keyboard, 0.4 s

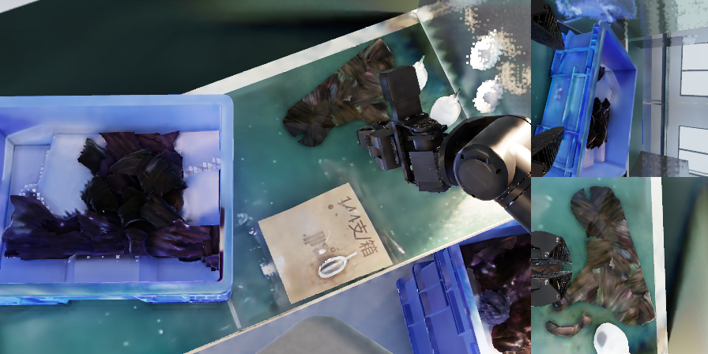R 183 1075 456, -20 83 53, 94 1 34, 8. L -260 911 29, -24 29 93, 96 -3 26, 92. Camera 1101, 0 95 32, 100 0 0

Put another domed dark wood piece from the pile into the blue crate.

R> d2 f9 s4 x1
